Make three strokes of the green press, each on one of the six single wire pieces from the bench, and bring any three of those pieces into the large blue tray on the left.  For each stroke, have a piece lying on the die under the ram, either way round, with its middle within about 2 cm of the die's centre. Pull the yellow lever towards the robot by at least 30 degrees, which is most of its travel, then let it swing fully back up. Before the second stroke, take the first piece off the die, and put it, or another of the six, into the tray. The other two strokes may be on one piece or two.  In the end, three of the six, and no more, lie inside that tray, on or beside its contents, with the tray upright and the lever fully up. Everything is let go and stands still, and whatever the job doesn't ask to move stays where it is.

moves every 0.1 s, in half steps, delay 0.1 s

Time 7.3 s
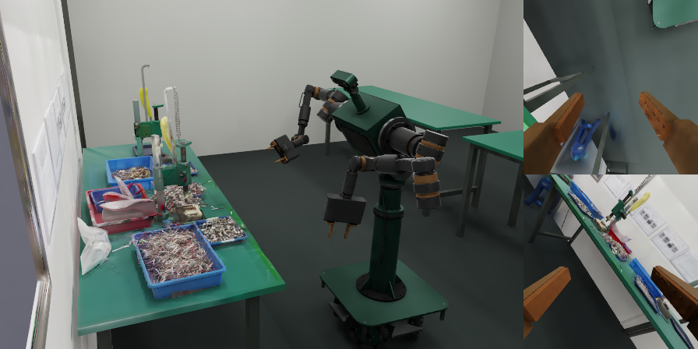C520 R508683822438511423440430538072e567616922 L566700631485599494598515509052e614613569 E500540

R441432394498456470500 L444440597482510479500
R446438378498464470500 L468454578487508481500
R452444372501468473500 L486468561494504485500
R462448367498474474500 L496486530498502493500
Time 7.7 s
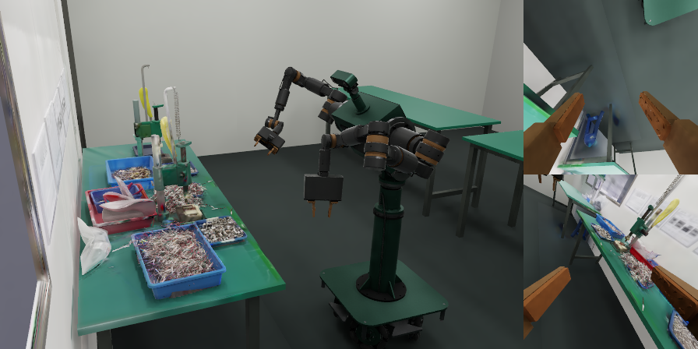C520 R496669799467521408416449518072e539591903 L555689649498599484600502502052e588595593 E500540

R469452365499480477500 L502498507
R477452361498482476500 L504502499
R483448355498484476500 L504502499
R489452363498488480500 L504500499
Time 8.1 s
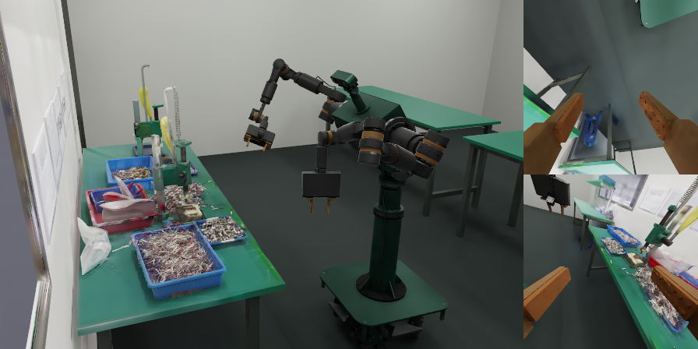C520 R489659771485524404405468507072e522578876 L554688651499599484600501502052e585594597 E500540

R497452372495490484500 L506500500
R500448367494492481500 L504500499
R502444357494492479500
R507446367493492483500
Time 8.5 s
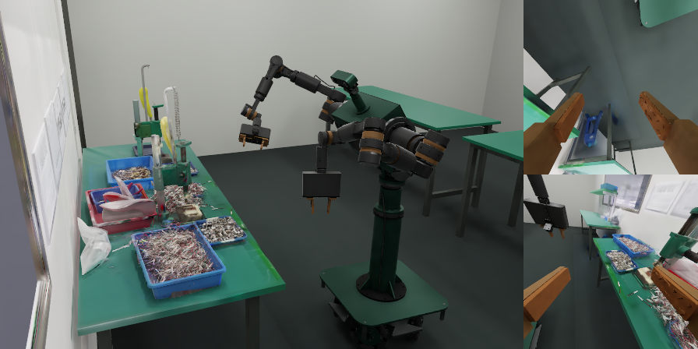C520 R487650746493524403402481502072e516572856 L555688651500599483600500502052e585594597 E500540

R506450382492496485500
R512444371493498483500
R515436357491500482500
R513438369490500486500
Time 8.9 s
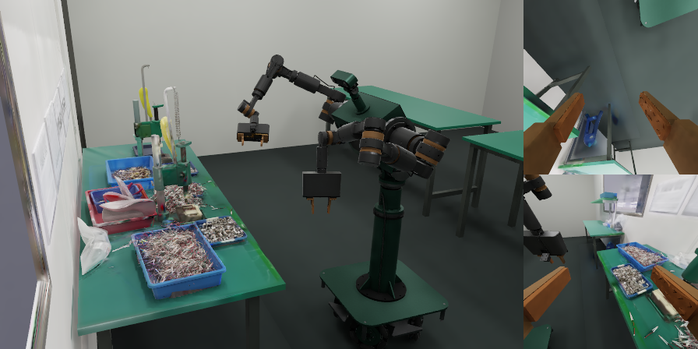C520 R488638715498520402400497501072e515569834 L555688651500599483600500502052e586594597 E500540

R514444382491500489500
R516438377491502489500
R516432366489504488500
R519434375489504490500
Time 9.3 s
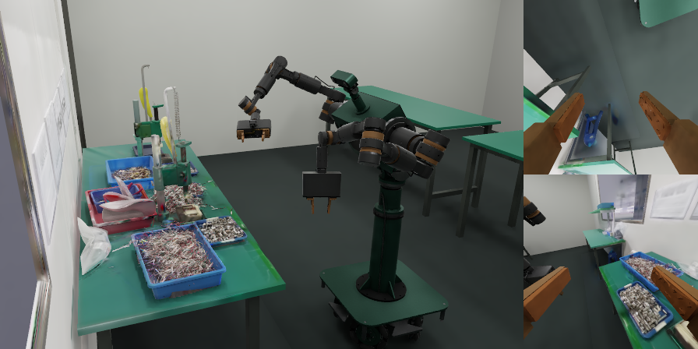C520 R489625688497514401400507504072e518569816 L555688651500599483600500502052e586594597 E500540

R521438387491504490500
R519452418492504493500
R519464445493502496500
R511482474
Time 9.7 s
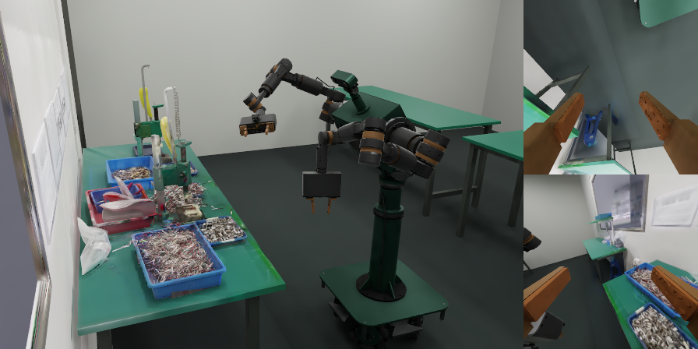C520 R492614668494508401401514507072e522570802 L555688651500599483600500502052e586594597 E500540

R507492492
R503496497
R503496499
R503496499
R503496499
R503496499
hold
B503496500
B506492500
B509488500
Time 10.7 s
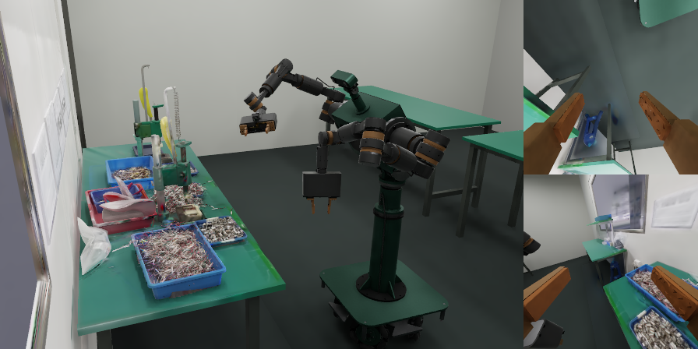C520 R493613666494507400401515507072e522571801 L555688651500599483600500502052e585594597 E500540

B511485500
B511484500
B511483500
B511483500
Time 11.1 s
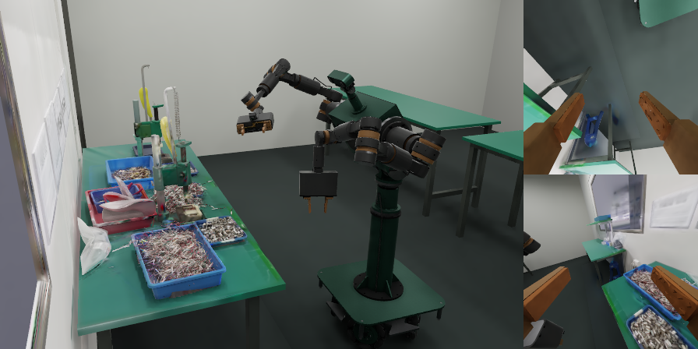C520 R489613668494507400401515507072e519571803 L552688654500599483600500502052e582594599 E500540

B512483499
B512484500
B512484500
B512484500
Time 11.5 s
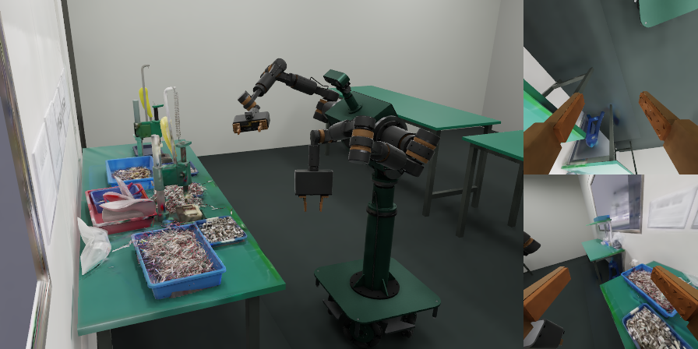C520 R485613671494507400401515507072e515571806 L548688657500599483600500502052e578594602 E500540

B511484500
B511484500
B511484500
B511484500
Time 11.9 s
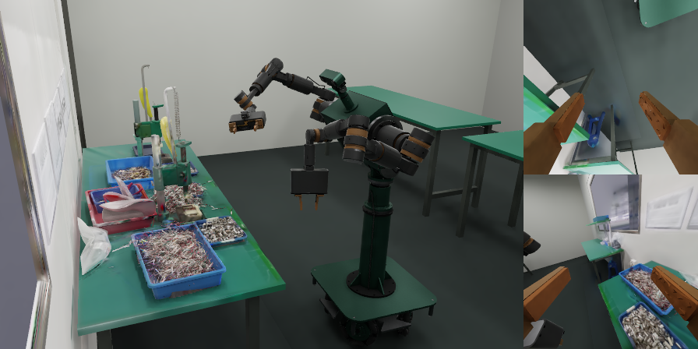C520 R481613674494507400401515507072e511571809 L544688660500599483600500502052e574594605 E500540

B512484500
B512484500
B512484500
B512484500
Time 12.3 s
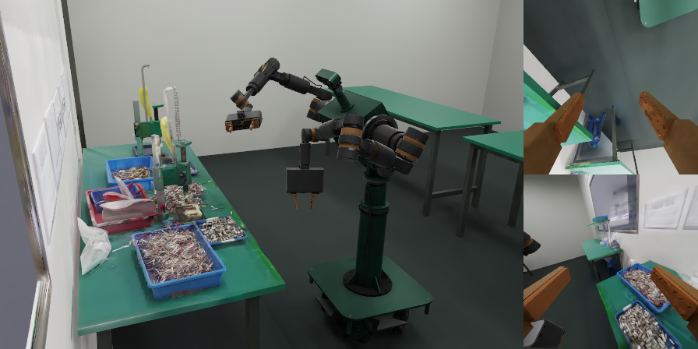C520 R478613677494507400401515507072e507571812 L540688662500599483600500502052e571594608 E500540

B511484500
B511483500
B511483500
B511483500
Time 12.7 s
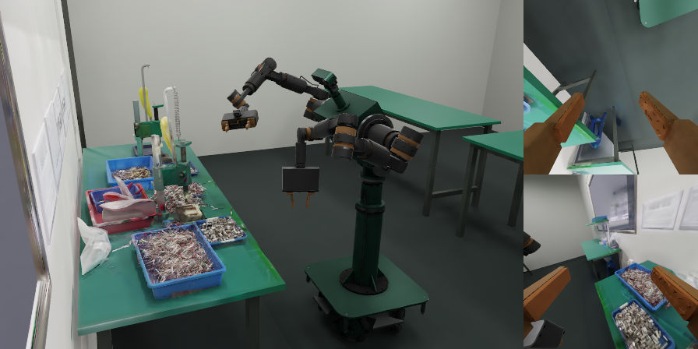C520 R474613680494507400401515507072e503571815 L536688665500599483600500502052e567594611 E500540

B512484500
B512484500
B512484500
B511484500
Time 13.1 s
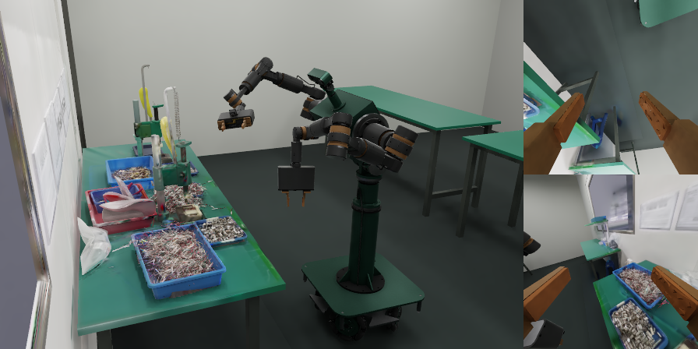C520 R469613683494507400401515507072e499571818 L532688668500599483600500502052e562594614 E500540

B511484500
B511484500
B512484500
B512484500
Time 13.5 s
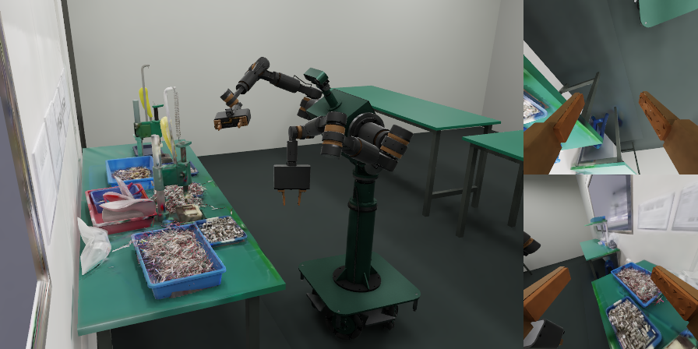C520 R465613686494507400401515507072e495571821 L528688671500599483600500502052e558594617 E500540

B512484500
B511484500
B511484500
B511484500
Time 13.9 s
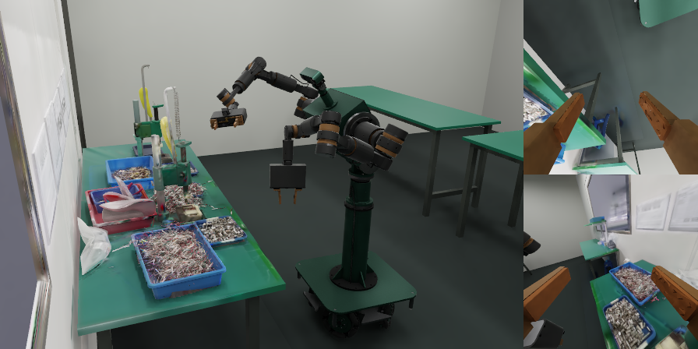C520 R461613689494507400401515507072e491571824 L524688674500599483600500502052e554594620 E500540

B511484500
B512483500
B512483500
B512483500
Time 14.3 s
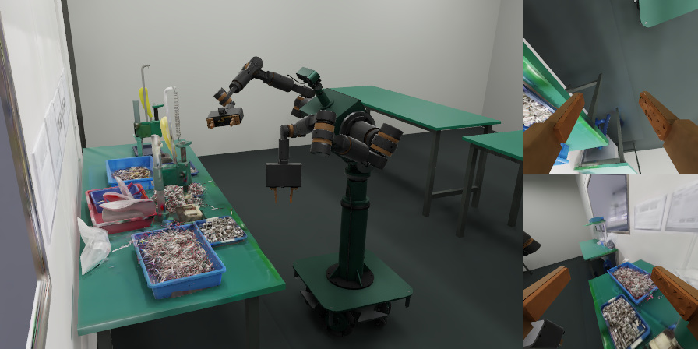C520 R457613692494507400401515507072e487571827 L520688677500599483600500502052e550594623 E500540

B512484500
B511484500
B511484500
B511484500
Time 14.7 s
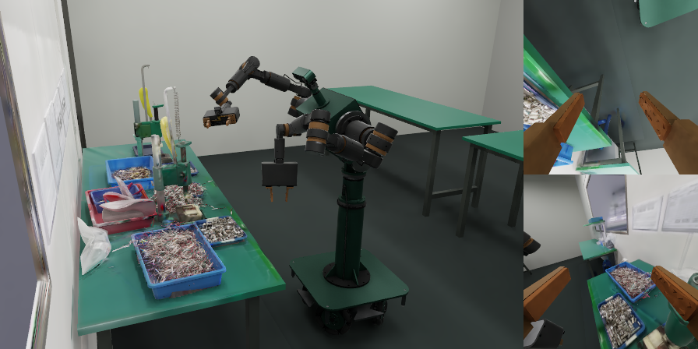C520 R453613695494507400401515507072e483571830 L516688680500599483600500502052e546594626 E500540

B511484500
B512484500
B512484500
B512484500
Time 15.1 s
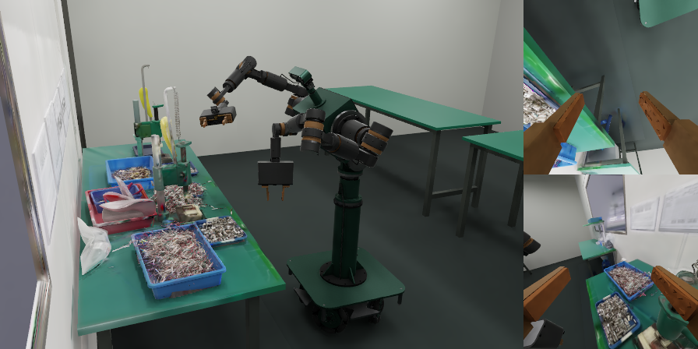C520 R449613698494507400401515507072e479571833 L512688683500599483600500502052e542594629 E500540

B511484500
B511484500
B511484500
B512484500
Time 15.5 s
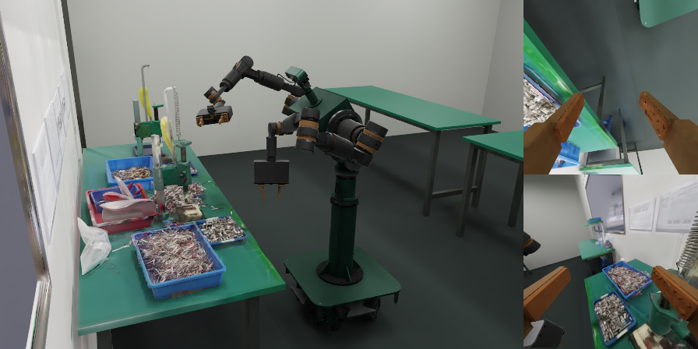C520 R445613701494507400401515507072e475571836 L508688686500599483600500502052e538594632 E500540

B512483500
B512483500
B511483500
B511484500
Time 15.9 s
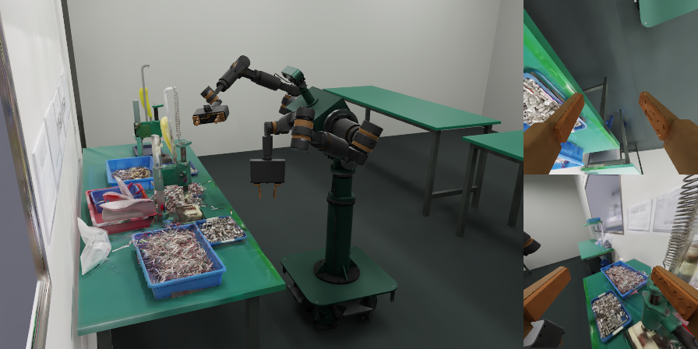C520 R441613704494507400401515507072e471571839 L504688689500599483600500502052e534594635 E500540

B511484500
B511484500
B512484500
B512484500
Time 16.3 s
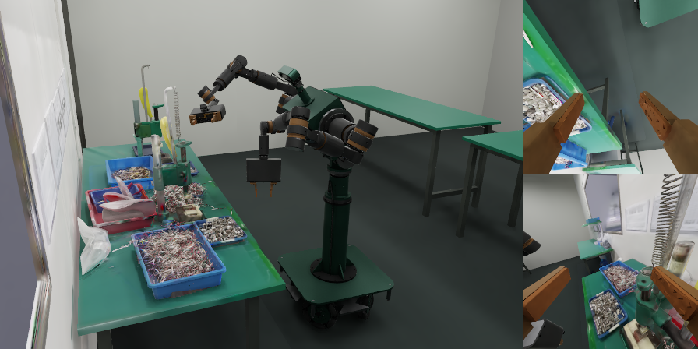C520 R438613706494507400401515507072e467571841 L500688692500599483600500502052e531594637 E500540

B512484500
B511484500
B511484500
B511484500
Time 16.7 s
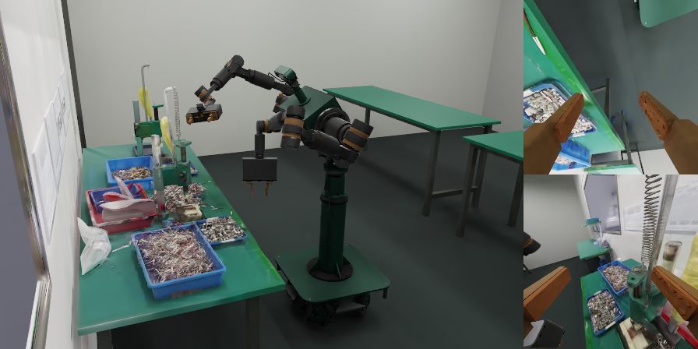C520 R433613710494507400401515507072e463571844 L496688695500599483600500502052e526594641 E500540

B512484500
B512484500
B512484500
B511483500
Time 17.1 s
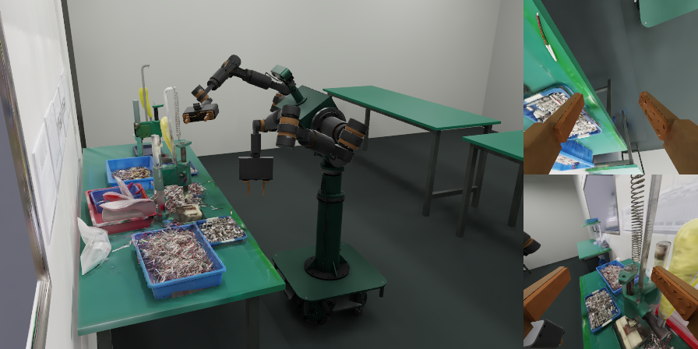C520 R429613712494507400401515507072e459571847 L492688698500599483600500502052e522594644 E500540

B511483500
B511483500
B512484500
B512484500
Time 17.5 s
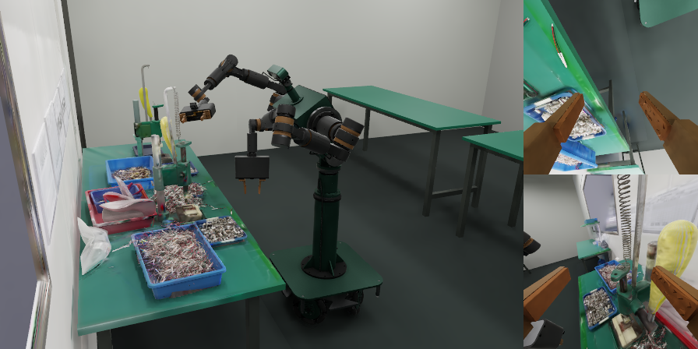C520 R425613716494507400401515507072e455571850 L488688701500599483600500502052e518594647 E500540

B512484500
B511484500
B511484500
B511484500
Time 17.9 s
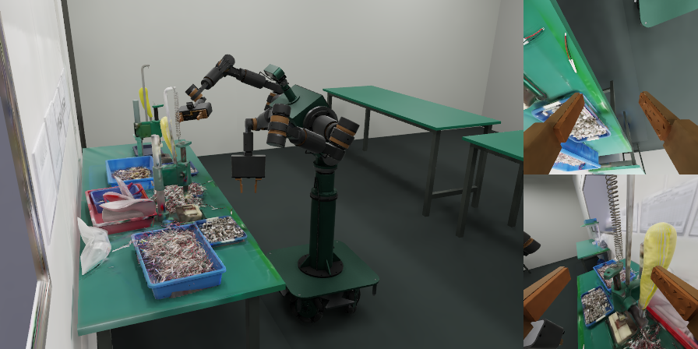C520 R421613718494507400401515507072e451571853 L484688704500599483600500502052e514594649 E500540

B511484500
B512484500
B512484500
B512484500
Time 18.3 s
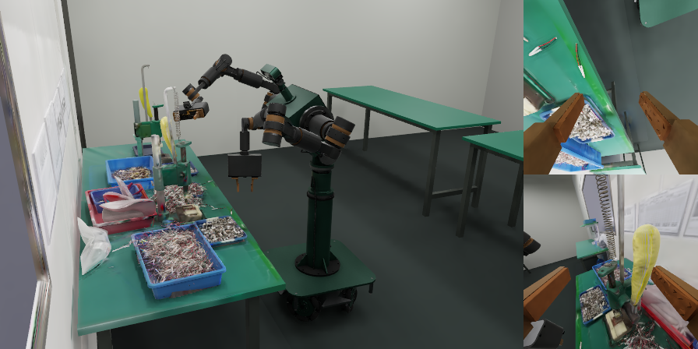C520 R418613721494507400401515507072e448571856 L480688706500599483600500502052e511594652 E500540

B511484500
B511484500
B511484500
B511484500
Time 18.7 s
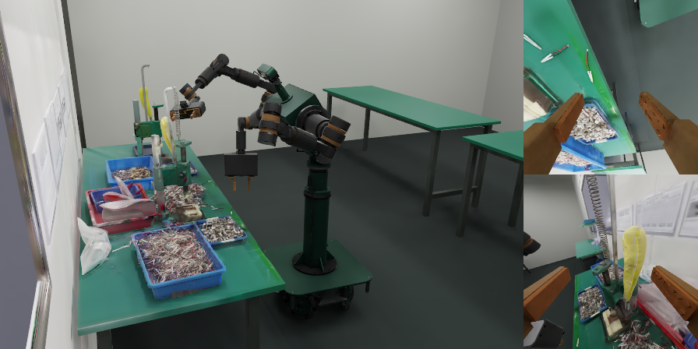C520 R413613724494507400401515507072e443571859 L476688710500599483600500502052e506594655 E500540

B512484500
B512483500
B512483500
B512483500
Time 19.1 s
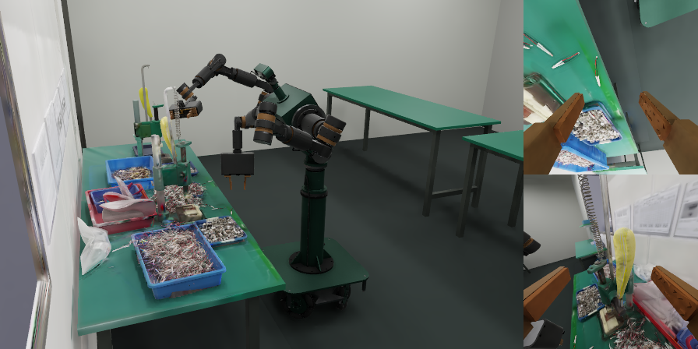C520 R409613727494507400401515507072e439571862 L472688713500599483600500502052e502594658 E500540

B511484500
B511484500
B511484500
B511484500
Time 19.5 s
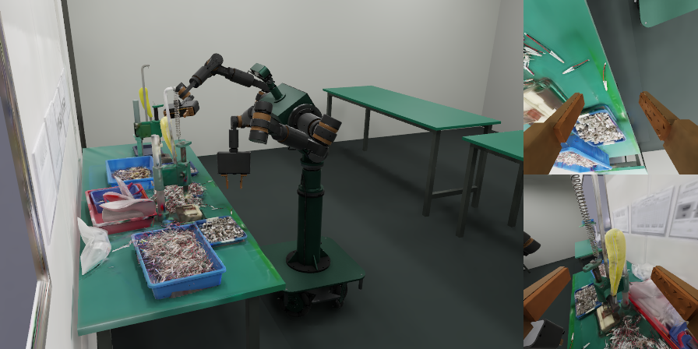C520 R406613730494507400401515507072e435571865 L468688715500599483600500502052e499594661 E500540

B509488500
B506492500
B503496500
hold
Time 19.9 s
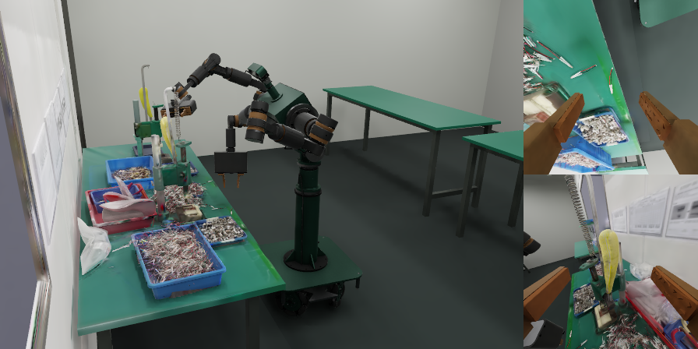C520 R402613733494507400401515507072e432571867 L465688718500599483600500502052e495594664 E500540

hold
hold
L499526496499506502470
L501552492499512502470
L504576489498516499479
